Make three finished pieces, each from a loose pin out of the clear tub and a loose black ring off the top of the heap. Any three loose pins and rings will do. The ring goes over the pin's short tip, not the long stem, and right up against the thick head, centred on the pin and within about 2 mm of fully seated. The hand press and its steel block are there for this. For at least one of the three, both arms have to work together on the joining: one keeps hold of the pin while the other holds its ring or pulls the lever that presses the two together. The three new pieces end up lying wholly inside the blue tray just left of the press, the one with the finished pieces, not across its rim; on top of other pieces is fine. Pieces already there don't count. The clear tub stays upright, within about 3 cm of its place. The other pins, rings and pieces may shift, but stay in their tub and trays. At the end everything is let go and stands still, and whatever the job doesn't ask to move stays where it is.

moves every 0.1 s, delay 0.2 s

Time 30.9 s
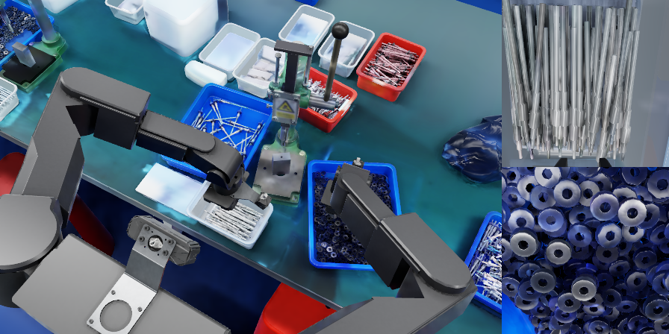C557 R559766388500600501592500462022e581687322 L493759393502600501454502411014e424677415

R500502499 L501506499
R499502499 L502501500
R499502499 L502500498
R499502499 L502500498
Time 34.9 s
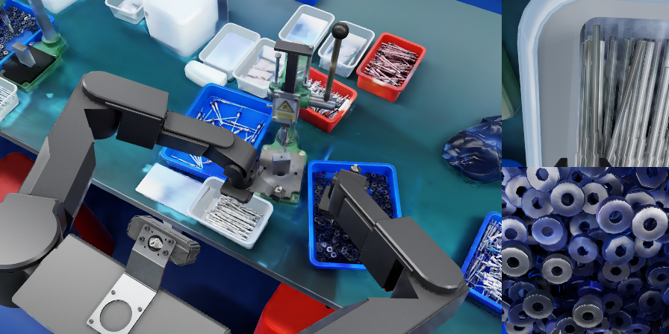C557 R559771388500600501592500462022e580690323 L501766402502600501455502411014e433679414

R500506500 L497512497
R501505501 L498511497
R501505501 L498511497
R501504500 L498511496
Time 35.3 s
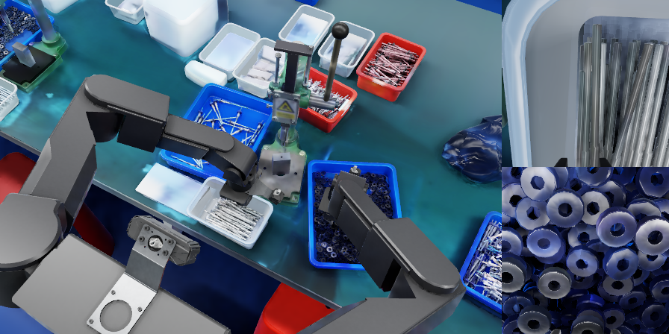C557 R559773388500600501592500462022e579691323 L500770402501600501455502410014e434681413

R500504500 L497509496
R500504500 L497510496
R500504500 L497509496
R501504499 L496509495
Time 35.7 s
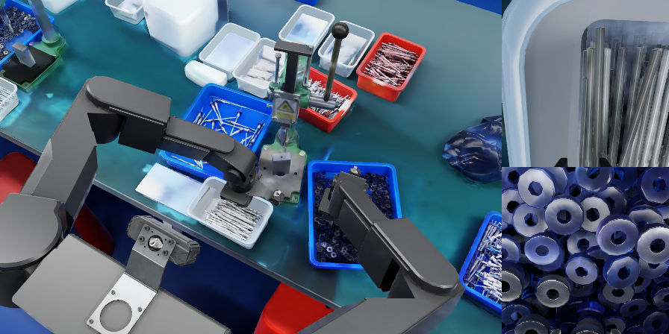C557 R559774388500600501592500461022e579692323 L501771402502600501455502411014e434682413

R501504499 L496509495
R500504498 L496509495
R500504498 L496509495
R500504498 L496509495
R500504498 L496509495
R500504498 L496509495
R500504498 L495501494
R501504498 L495493493
R500504498 L496489494
R501504498 L499487495
R501504498 L498496499
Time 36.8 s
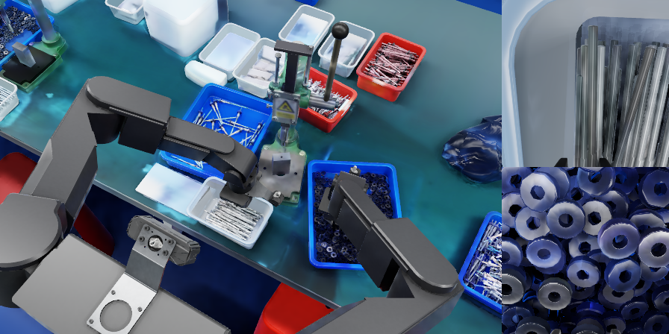C557 R559774389500600501592501462022e579692323 L500770400500600501454501411014e434682413

R500504498 L500500502
R500504498 L500503503
R500504498 L500503501
R500504498 L500504503
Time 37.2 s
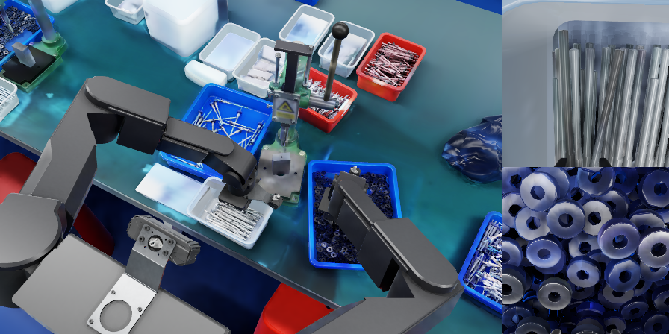C557 R559774389500600501592501462022e579692323 L499770399500600500454500411014e434681413

R500504498 L499506502
R500504498 L498508501
R500504498 L498509498
R500504498 L497510496
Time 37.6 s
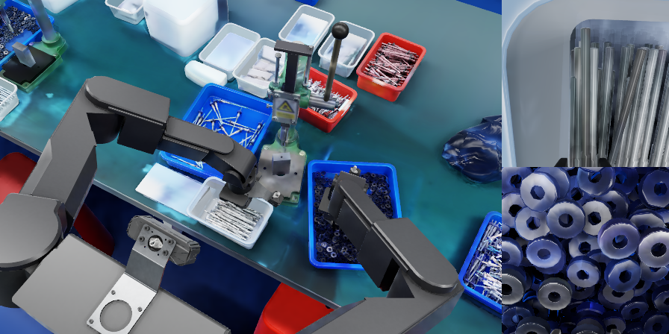C557 R559774389500600501592501462022e579692323 L500771401502600501455502411014e434682413

R500504498 L498507496
R500504498 L499504496
R500504498 L499503497
R500504498 L499503496
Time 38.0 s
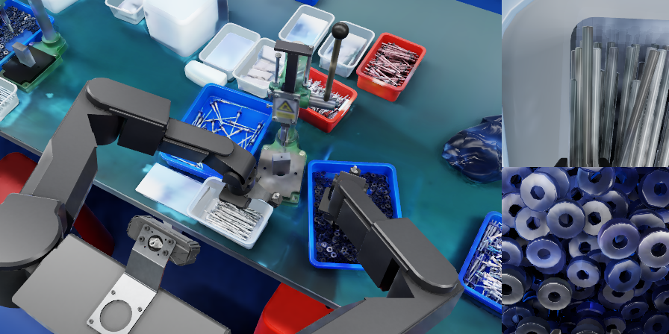C557 R559774389500600501592501462022e579692323 L500772401501600501455502411014e434683413

R500504498 L499503497
R500504498 L499503497
R500504498 L499503497
R500504498 L499503497
R500504498 L499503497
R500504498499501500478 L499503497499500501486
R500504498499501500478 L499502497499500501486
R499504498499500500487 L499502499499499500494
R499504498499500500487 L499502499499499500494
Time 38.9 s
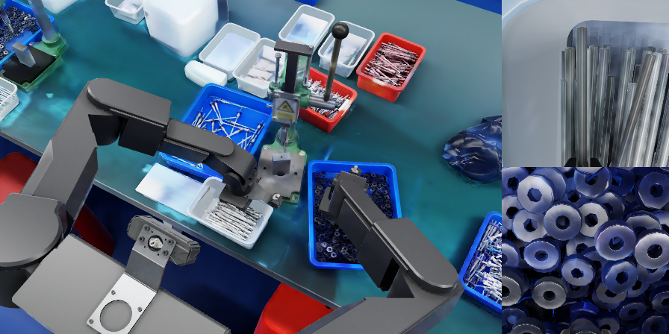C557 R559774389500600501592500461013e579692323 L500772401501600501455501411006e434683413

R499504498499500500487 L498502499500499500494
R499504498 L498502500
R499504498 L498502499
R499504498 L497502498
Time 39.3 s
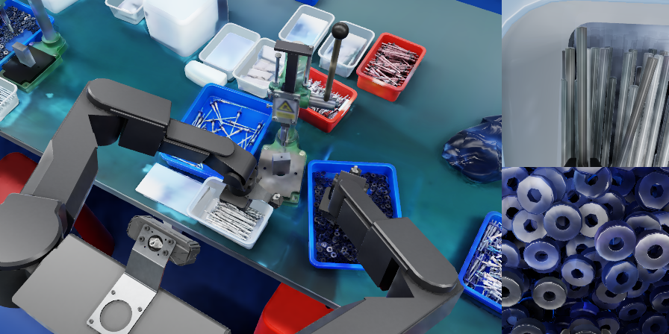C557 R559774389500600501592500461013e578692323 L500772401501600501455501410006e434683413

R499504498 L497502498
R499504498 L497502498
R499504498 L498502498
R499504498 L497502498
R499504498 L498502498
R499498498 L497497498
R499492498 L497491498
R498477497502500500490 L499477499
R498463496504500499490 L502463499
R498455494511502498490 L509451500500498498494
R501459490517505497490 L517441503500495496494
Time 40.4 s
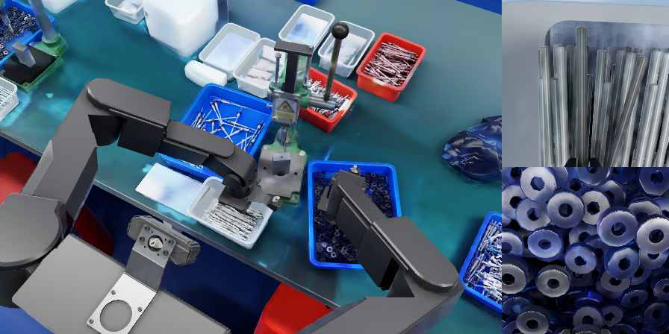C557 R558771388501600500592500460013e579691322 L498771398498600498456498410006e434682413

R494468483521505498490 L523448498498489494494
R488476480523505498490 L522459494495483495494
R482481475522505499490 L523469491493481495494
R483480476523506498490e504536457 L525472491493479495494
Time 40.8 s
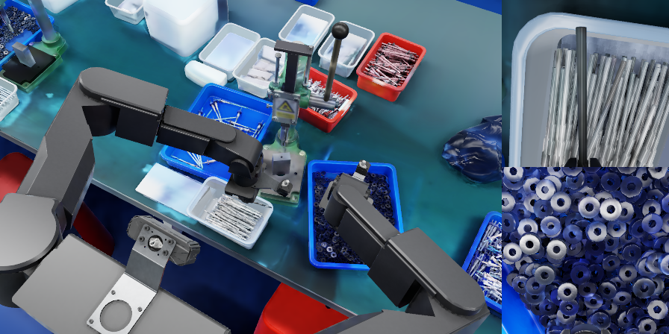C557 R558757385509596528587506451013e586692310 L504755395501600492472492404006e433676414

R483480477524506498490e499540458 L527476487492480495494
R481484474523506500490 L528479485492480495494
R484484474523506498490 L527484484490479496494e511502498
R485483475523507498490 L527485483490480495494e512504498
